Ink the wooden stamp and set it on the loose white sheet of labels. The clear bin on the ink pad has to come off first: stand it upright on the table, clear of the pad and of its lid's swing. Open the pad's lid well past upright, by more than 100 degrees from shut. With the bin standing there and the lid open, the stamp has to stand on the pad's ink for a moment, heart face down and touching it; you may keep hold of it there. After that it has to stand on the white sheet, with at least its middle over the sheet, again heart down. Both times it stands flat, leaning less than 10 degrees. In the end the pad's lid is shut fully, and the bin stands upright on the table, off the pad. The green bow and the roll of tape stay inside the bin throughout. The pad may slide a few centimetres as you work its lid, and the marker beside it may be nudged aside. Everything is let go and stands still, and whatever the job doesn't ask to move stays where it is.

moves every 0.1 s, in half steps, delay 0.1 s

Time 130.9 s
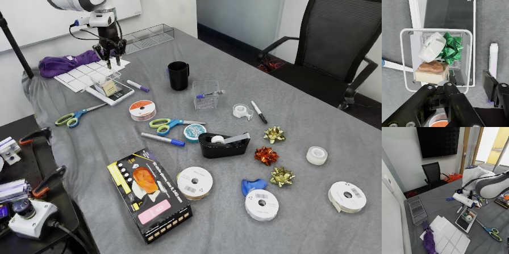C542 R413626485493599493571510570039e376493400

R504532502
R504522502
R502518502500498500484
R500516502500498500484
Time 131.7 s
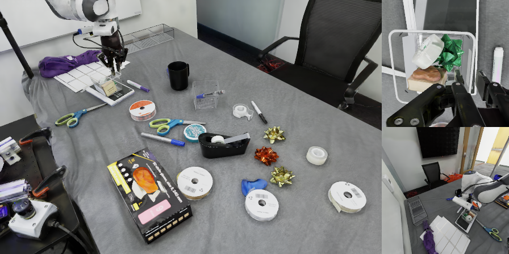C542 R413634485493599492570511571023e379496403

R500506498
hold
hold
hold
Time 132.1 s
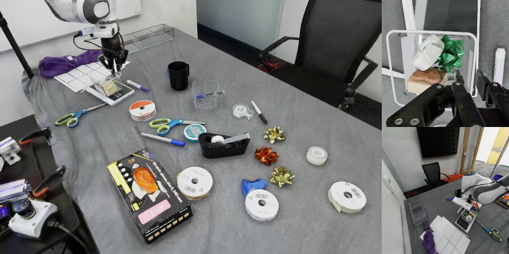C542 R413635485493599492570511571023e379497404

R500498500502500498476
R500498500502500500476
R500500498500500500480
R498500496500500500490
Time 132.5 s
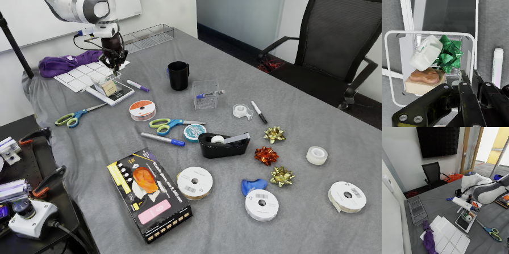C542 R413635485493600493570510571007e379497404

R498500496
R498500496
R498500496
R498500496
R498500496
R498500496
R498500496
R498462488500486500497
R498426480500472500497
R497424458500458500497
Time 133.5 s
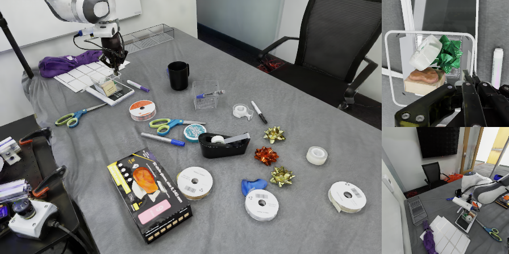C542 R413634485493600493568510572003e379496403

R493430436498450500497
R490452414498444502497
R488468402496442502497
R488478400498442502497
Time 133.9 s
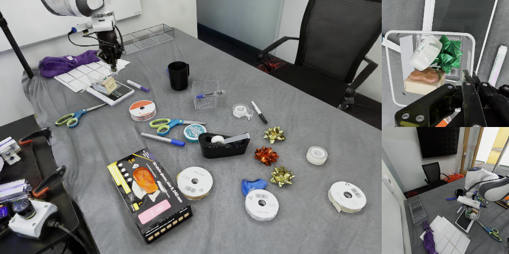C542 R413628479496600492550509586003e376491398

R488482406500442500497
R488480410502442500497
R488480410502442500497
R490478412502442500497
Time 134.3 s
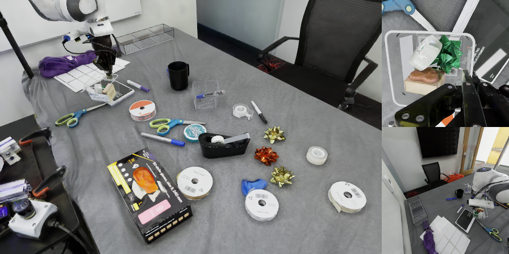C542 R412628465497599490524510596003e373486391

R492476412502442498497
R492476412502440498497
R494476412500440498497
R494478412500440498497
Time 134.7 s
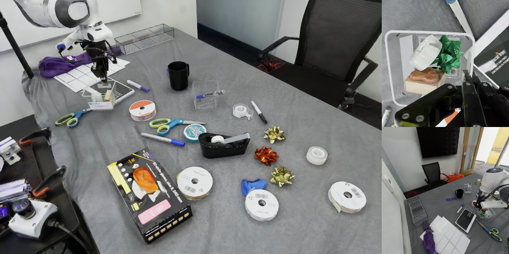C542 R411628453499599490496510599003e369481385

R496478412500440498497
R496480414502440496497
R496480416502442496497
R497500428502442496497
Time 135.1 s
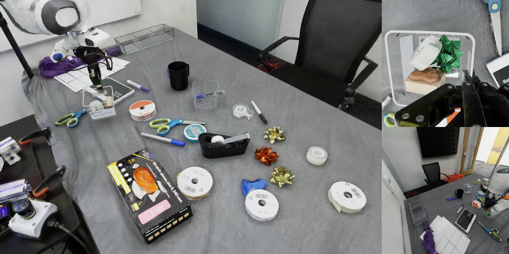C542 R409628440501600490468510594003e364478380

R499516444502446496497
R503518464500458496497
R504524480500470498497
R508526494500478498497
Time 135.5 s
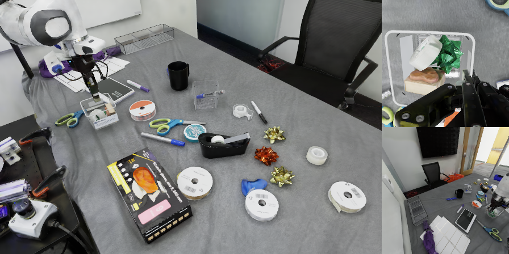C542 R408631432505600491447510585003e363477377

R512528502502482500497
R512528506502484500497
R512526508502488500497
R512518508502490500497
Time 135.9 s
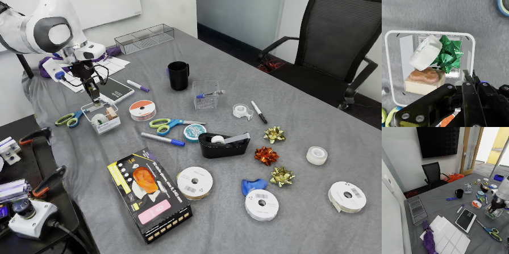C542 R407635430506599492440510580003e366478378

R512516510
R512514510
R512514510
R512512512
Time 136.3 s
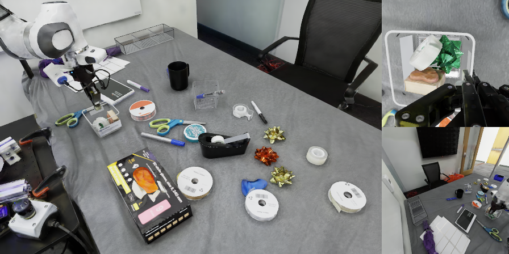C542 R407638429505600492438509578003e369479379

R512506514
R514502516
R514500514
R514500514
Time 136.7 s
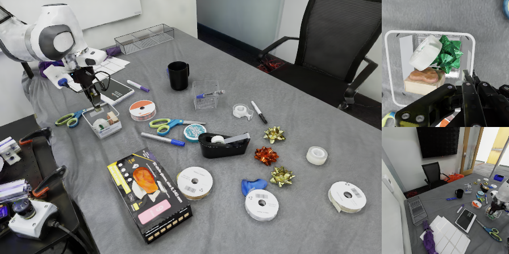C542 R407639429505600492438509578003e370480380

R514500514
R512500514
R510500510
R506500506
hold
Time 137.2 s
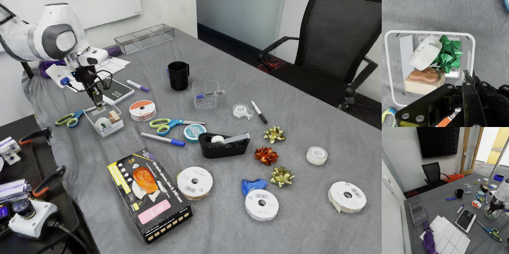C542 R408639431506600493438509578003e371480380

hold
hold
hold
hold
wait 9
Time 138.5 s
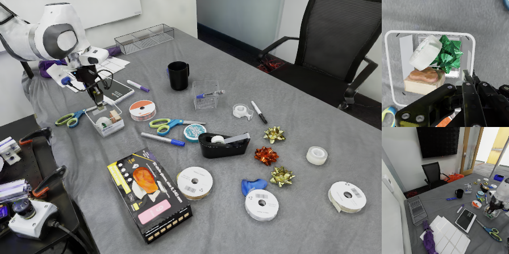C542 R409639431506600493438509578003e371481381

R498500498498500500514
R498500498498500500514
R500500498500500500513
hold
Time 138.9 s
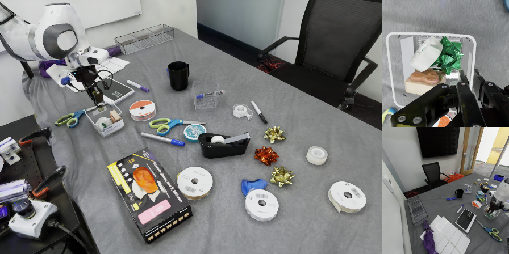C542 R408639431506599492437510577015e371481381

hold
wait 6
R504464500502500500506
R506430498500500500506
R526428481490500492510
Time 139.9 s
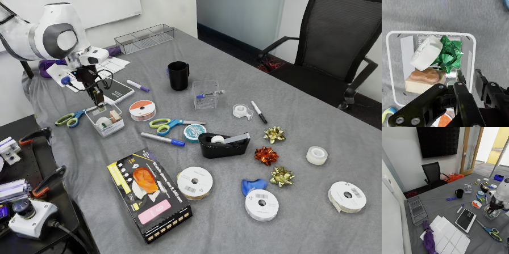C542 R409637432505600493438509578023e369480380

R541438461480498486506
R543456455478498484500
R543476457478500486506
R539488461480500488506
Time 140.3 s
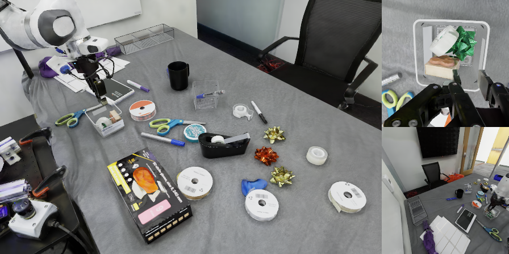C542 R415630428513598486438519576031e364477377

R533494469482502490500
R527496475486502492500
R520500482488500494500
R516502484488500496500
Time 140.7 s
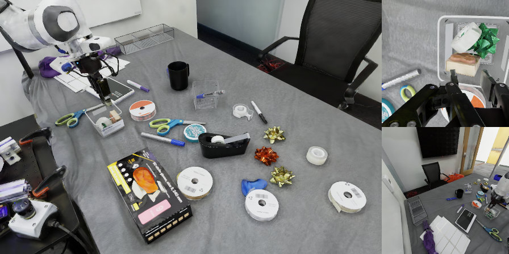C542 R420629424518596481440526575035e365477377

R514504486488500496500
R514504488488500496500
R514504490490500496500
R508504492492500498500
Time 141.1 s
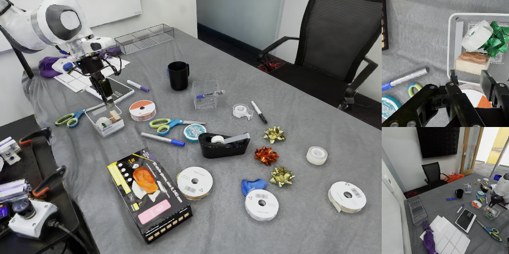C542 R423629422521595477440531574035e365477377

R504504494494502500500
R500504496494502502500
R498504498494500502500
R498504498
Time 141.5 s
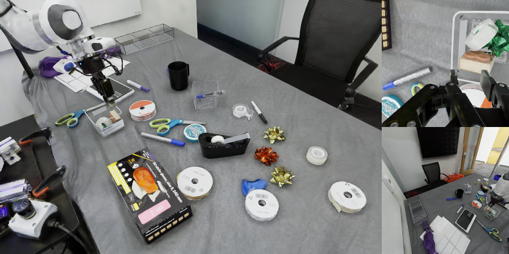C542 R424629421521595476441532574035e366478377

R496504498
hold
hold
hold
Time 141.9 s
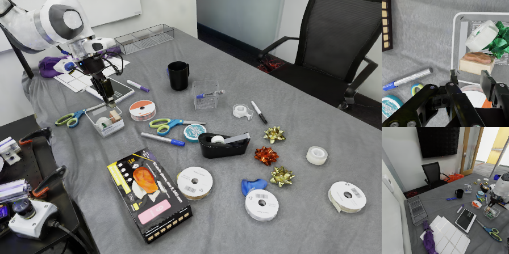C542 R424629421521594474440533573035e366478378

hold
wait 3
R498514500
R498526502
R498528502
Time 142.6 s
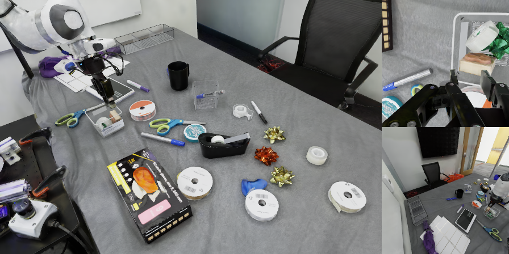C542 R423630421520594474440533573035e367478378

R502532504
R504530506
R506528506
R504524508
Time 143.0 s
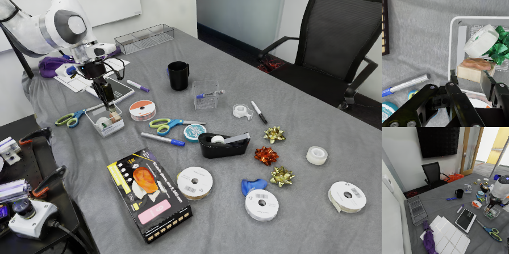C542 R423634420519594472441534573035e370480380

R504522508
R502522508504498496500
R500520506504498496500
R496518506506498496500
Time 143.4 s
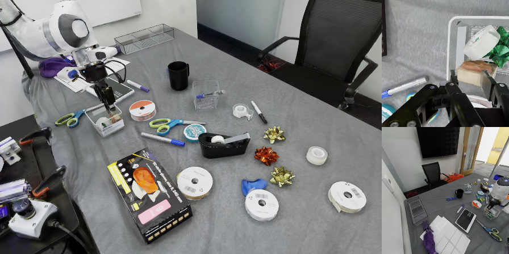C542 R423637420520594471441535573035e372481381

R498514506506498498500
R498510506506498498500
R500508504
R500506506
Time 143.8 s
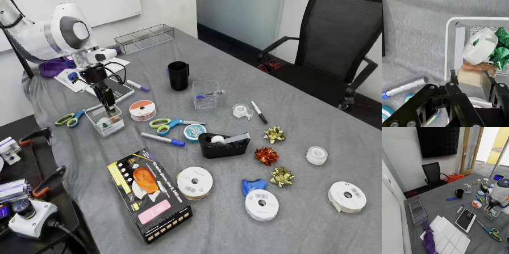C542 R423638420520594472441535573035e373482382

R498506506
R498506506
R498506504
R496504500
R496504498
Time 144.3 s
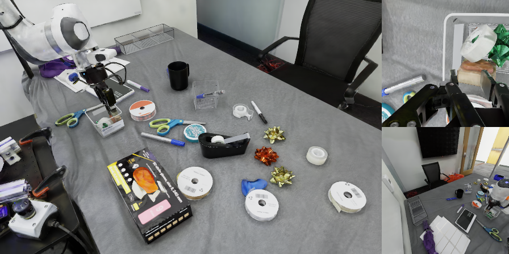C542 R423638421521594474441534573035e374482382

R496502496
R496502496
R496502496
R490504498508500508507
R486506500516500514507
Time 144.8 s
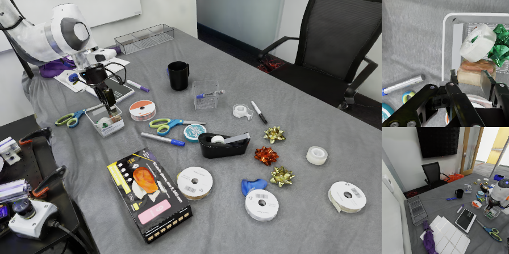C542 R423638421521594474441534573036e374482381

R482508502524500520506
R480512504529500527500
R480512506531500529500
R480512508531498529500
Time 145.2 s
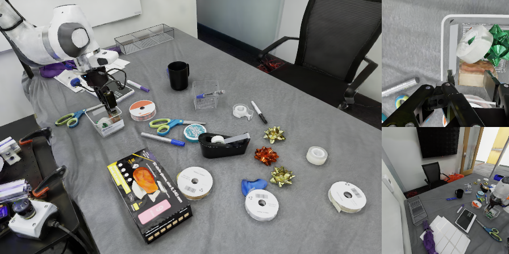C542 R422639421514598484439521577043e375482379

R482508506522498520500
R486506504512496512500
R488504504506496508500
R488502506502496506500
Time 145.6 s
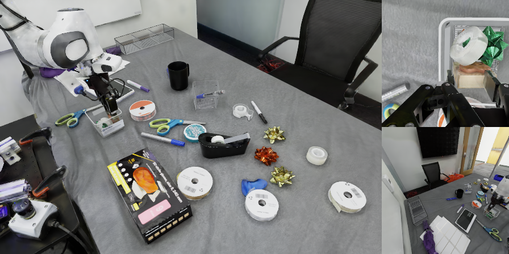C542 R421640421505600495438507578043e377482375

R490502506
R492502504
R494502500
R496502498
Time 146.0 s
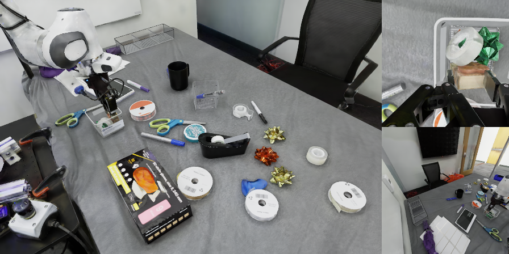C542 R420640422504600496437506578043e377482375

R498502496
R498502496
R498500496
R498500496
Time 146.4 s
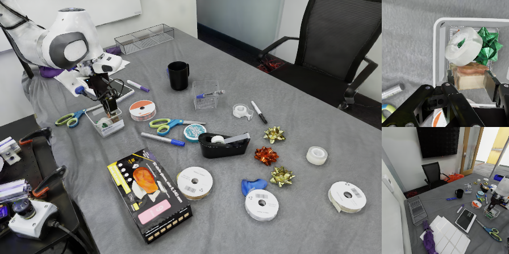C542 R420640423503600496437505577043e377482375

R500500498508502506500
R500498500516502512500
R504496502522500518500
R512494504526500519500
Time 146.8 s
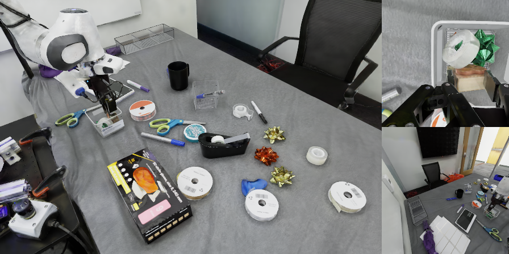C542 R419640422498600500437499578043e378482373

R516492508528500517500
R518492510528500517500
R516492512520500510500
R514492512512500504500
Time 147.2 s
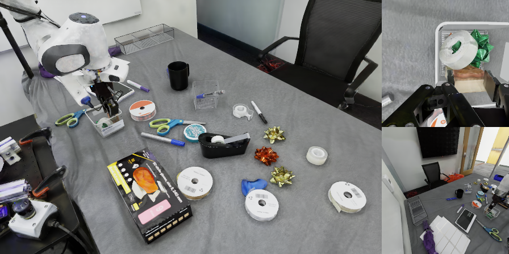C542 R419640422488598513439482577043e383484365

R514492512
R514490514
R516488512
R518488510
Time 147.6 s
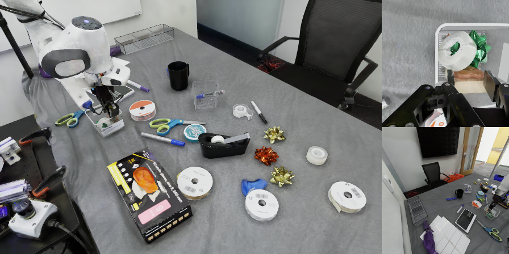C542 R419641423485598517439478576043e385485362

R518490506
R512492502
R506496498
R502498496
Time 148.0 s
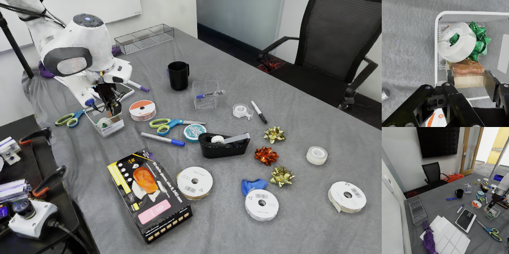C542 R421639424487598517439478576043e385485362

R498498496
R498498496
R498498496
R500498496
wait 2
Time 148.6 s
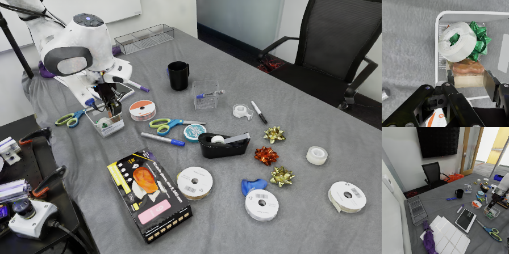C542 R421639424486598517439478576043e385485362

hold
hold
hold
hold
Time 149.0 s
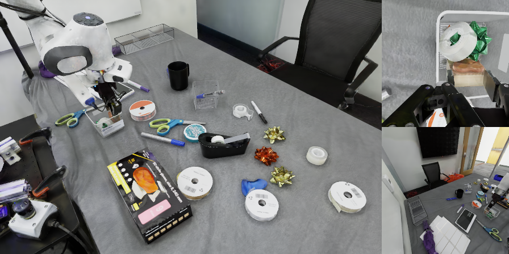C542 R421639424487598517439479576043e384484362

hold
hold
R496506504492500496515
R494508508486500490515
R494510512482498486511
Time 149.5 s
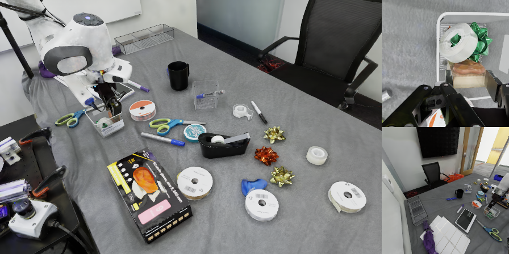C542 R421640423487598515439480577051e384484364

R498510514480498482500
R504512510480498480500
R506516506480498478500
R506514504488498484500
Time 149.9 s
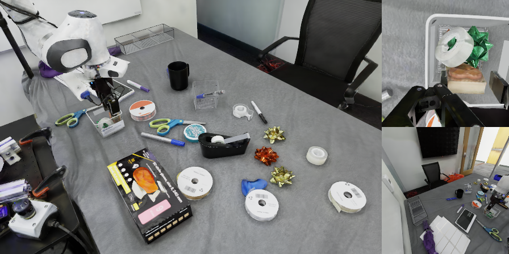C542 R420641425494600503438494578058e381483372

R504512502496500490500
R504510500
R506510498
R504510498
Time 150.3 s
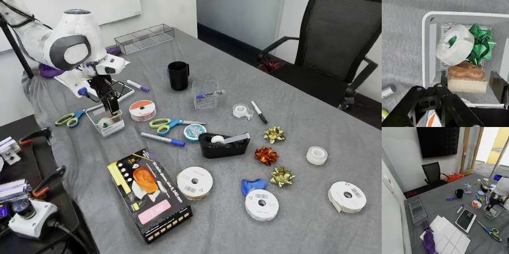C542 R420642425499600499438500579058e379483376

R500510500
R498510500
R496510500
R494510500
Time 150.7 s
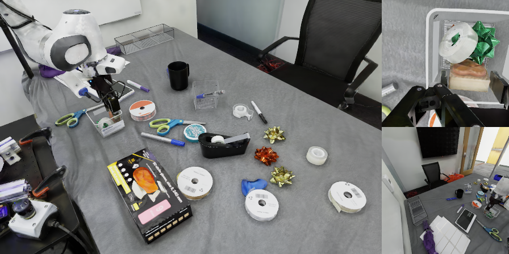C542 R421642425501600500437501578058e379483376

R494510500
R496508498
R498504498
hold
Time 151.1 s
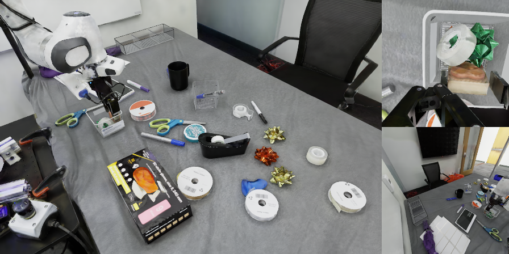C542 R420643425500600500437500578058e380484377

hold
hold
hold
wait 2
R500498500498498500460
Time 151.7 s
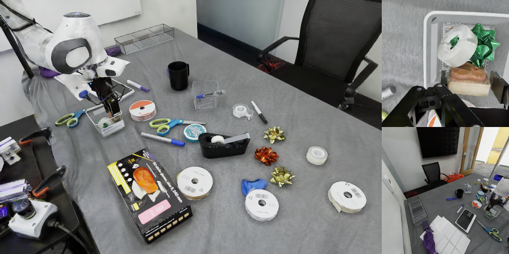C542 R420643425500600500438500578058e381484376

R500498500498498500460
R500498500500498500460
R500498500500500500460
R500498500500500500460
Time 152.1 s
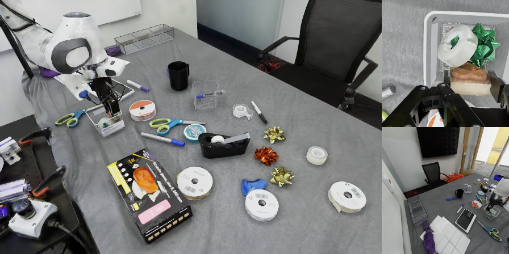C542 R420643425500600500437500578052e381484376

R500498500500500500460
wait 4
R498476498
R496452496
R494422492
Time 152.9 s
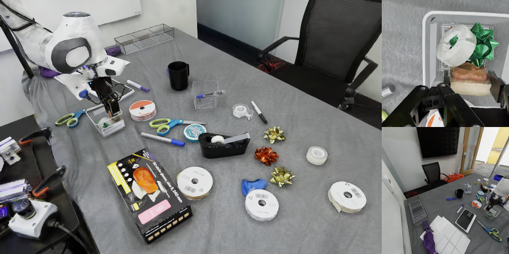C542 R420642426500600501437499578052e378483375

R494398488
R492378484
R490366480494498498490
R480380502494504496490
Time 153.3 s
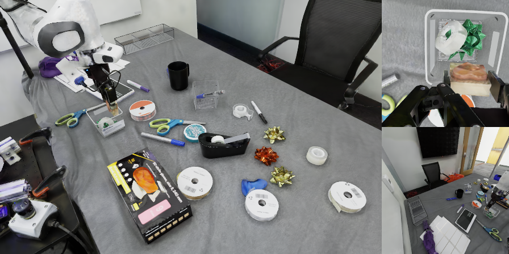C542 R420630426499600502438498579052e368478373

R471396525496512496490
R461438553498520496490
R454474573498526496490
R452498587500532498490
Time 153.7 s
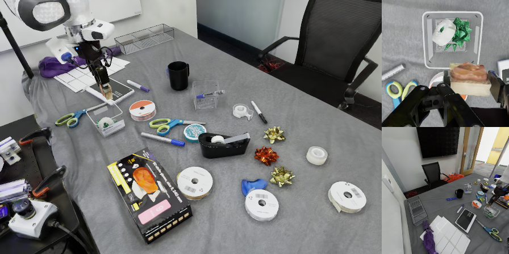C542 R417616432503600500444501583052e352473373

R467506567500524500490
R472510575502524500490
R476514586502526500490
R472518601502530500490
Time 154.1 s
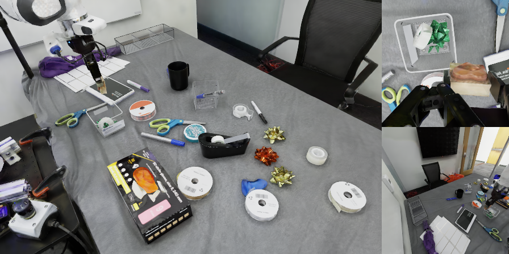C542 R412616439505600498454504589052e351474374

R476516586504522502490
R474518589504524502490
R474518591504526500490
R470520603502530500490
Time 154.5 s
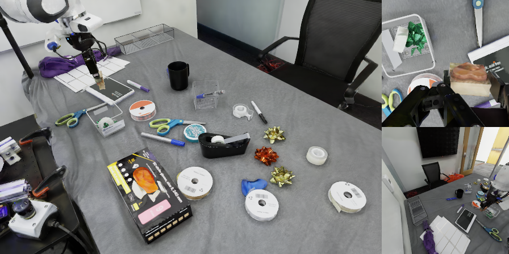C542 R408617449506600498465504593052e357475376

R474518583502524502490
R474520583502524502490
R476522586500528502490
R474524593498530500490
